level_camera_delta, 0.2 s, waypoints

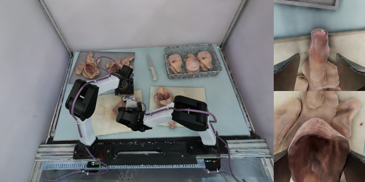R -94 903 411, -25 56 79, 96 4 28, 76. L -127 904 545, 0 91 41, 100 -1 2, 63. Camera 931, -5 85 53, 100 6 0

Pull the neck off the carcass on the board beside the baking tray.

R510522485492495492477 L501500502502498501499
